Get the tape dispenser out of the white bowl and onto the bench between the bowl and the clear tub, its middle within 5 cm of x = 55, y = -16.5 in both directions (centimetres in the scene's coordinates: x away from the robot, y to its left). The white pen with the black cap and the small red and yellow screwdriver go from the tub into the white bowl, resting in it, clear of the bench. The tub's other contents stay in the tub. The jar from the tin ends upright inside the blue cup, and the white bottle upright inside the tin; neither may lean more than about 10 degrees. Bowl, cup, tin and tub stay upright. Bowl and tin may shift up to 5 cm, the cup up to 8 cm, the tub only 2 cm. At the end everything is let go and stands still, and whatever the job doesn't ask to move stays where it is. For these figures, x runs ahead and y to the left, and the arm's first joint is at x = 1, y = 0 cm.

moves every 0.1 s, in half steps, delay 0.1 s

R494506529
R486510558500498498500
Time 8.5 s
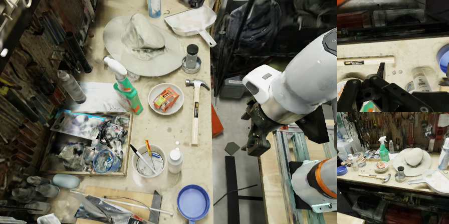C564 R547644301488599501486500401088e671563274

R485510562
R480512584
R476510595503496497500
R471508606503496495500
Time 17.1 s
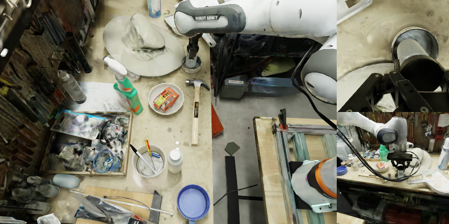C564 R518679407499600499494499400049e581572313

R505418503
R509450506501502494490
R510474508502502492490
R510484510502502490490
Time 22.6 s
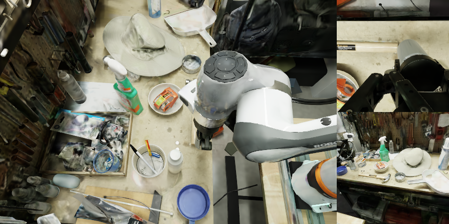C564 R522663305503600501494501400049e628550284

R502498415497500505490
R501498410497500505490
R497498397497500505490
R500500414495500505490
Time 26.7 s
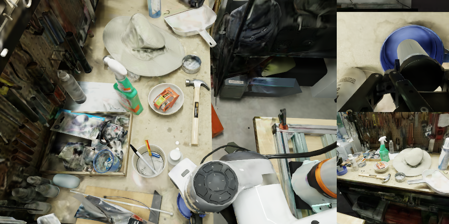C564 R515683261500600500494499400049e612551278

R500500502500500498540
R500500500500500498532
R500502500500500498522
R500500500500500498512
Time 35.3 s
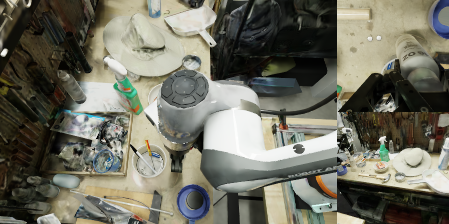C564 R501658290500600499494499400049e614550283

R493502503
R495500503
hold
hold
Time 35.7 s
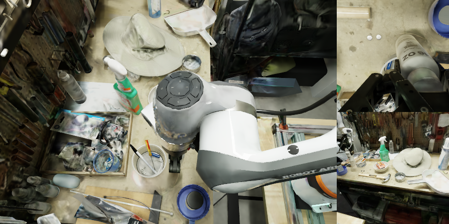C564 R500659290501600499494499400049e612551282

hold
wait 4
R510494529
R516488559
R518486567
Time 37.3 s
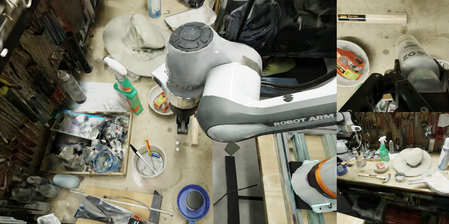C564 R506655315501600500494500400049e615550285

R518484569
R517486573
R519484584
R514488566
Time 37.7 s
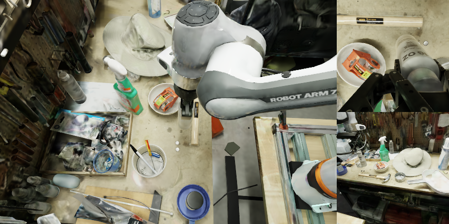C564 R509653327501600500494500400049e616550287

R513490572
R510494576
R510494586
R505498571
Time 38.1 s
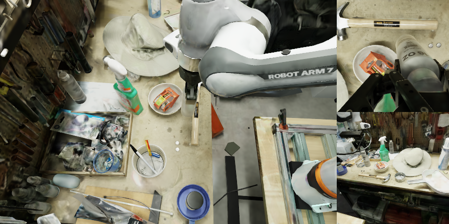C564 R512650338500600500494500400049e616551288

R505498575
R504500577
R504498587
R501500570
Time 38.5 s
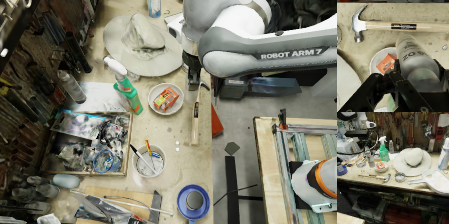C564 R514650349501600500494500400049e614551290

R499502573
R496504575
R496504585
R492504566
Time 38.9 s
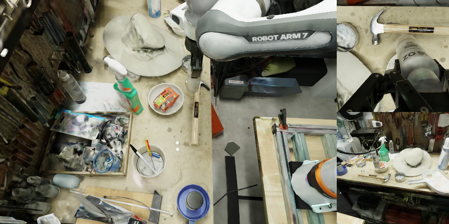C564 R517649361502600502495502400049e610552292

R491506572
R488508575
R490508586
R487508569
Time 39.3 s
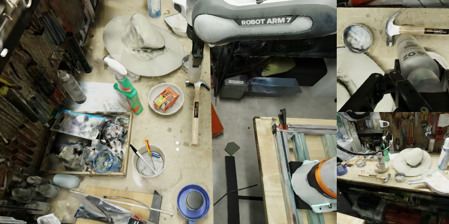C564 R518649373502600501495501400049e605554295

R488510573
R485510579
R487510589
R487508573
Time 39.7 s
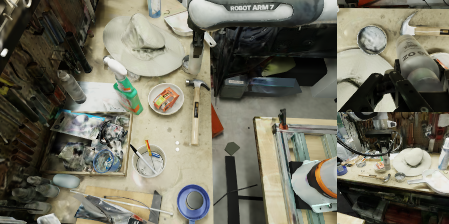C564 R519650384502600501495501400049e600557299

R486518575
R486528577
R486534587
R485528570
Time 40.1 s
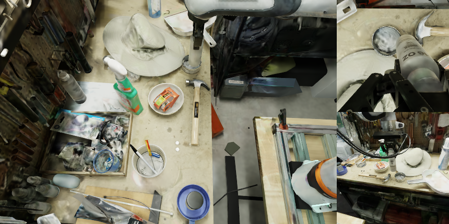C564 R520653395502600500495501400049e594560304

R484546556
R482556537
R482562527
R480558526501502506490
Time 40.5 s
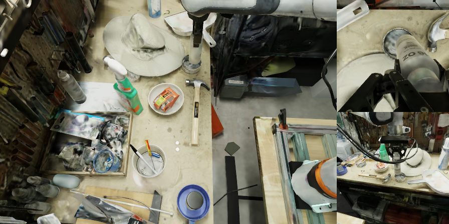C564 R521659402503600499495499400049e589565309

R480546526503502507490
R479538522504502509490
R478530518504502509490
R479526514502502509490
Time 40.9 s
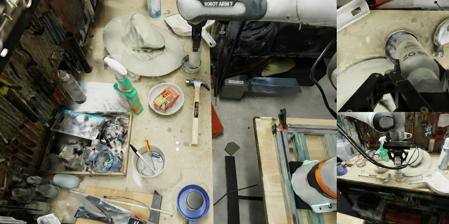C564 R521667404504600499495499400049e586568311

R481524510502502509490
R481524510502502509490
R481524510502502509490
R482524508502502509490
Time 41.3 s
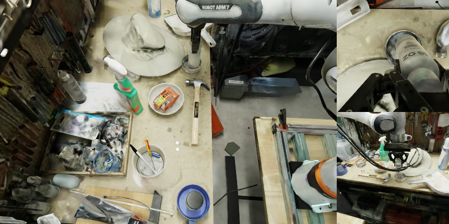C564 R521670404505600499495499400049e585569312

R482520508502502511490
R482516508504502511490
R484510507504502509490
R487508505502502509490
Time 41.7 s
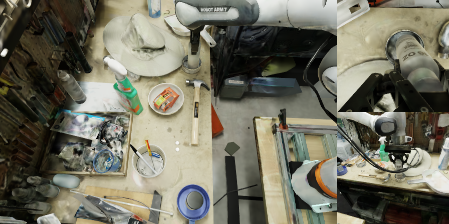C564 R520672405504600499495499400049e584569312

R487506503502502509490
R487506503502502509490
R489506504503502507490
R494506501
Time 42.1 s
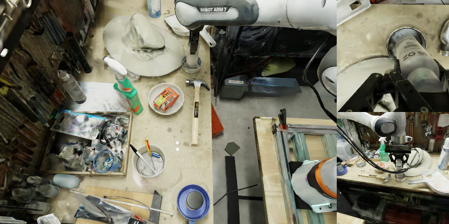C564 R519672405502600500495500400049e584569312

R498504500
hold
hold
hold
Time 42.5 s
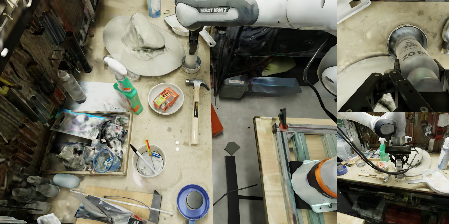C564 R518673406501600500494500400049e584569312

R500496498
R500496498
R500496498
R500496498
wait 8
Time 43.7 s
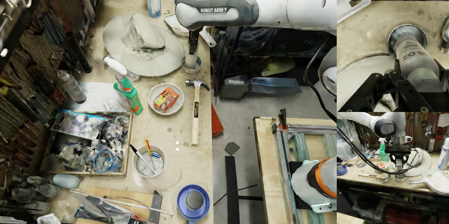C564 R518672406500600500495500400048e584569312

hold
R502502498498500500540
R502502498498500500540
R502502498500500500540
R502502498498500500532
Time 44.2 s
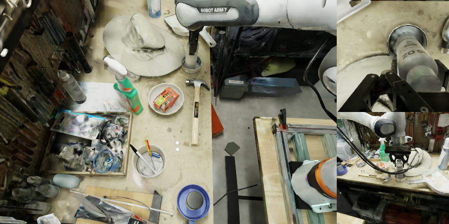C564 R518672406500600500495500400061e584569312

R502504498498500500522
R502504498498500500512
R502504498
R500504498
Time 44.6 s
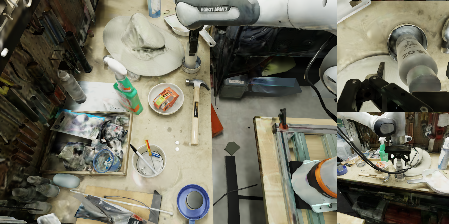C564 R518672406500600500495500400088e584569312

hold
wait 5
R500468502
R500436502
R495396497502498500500
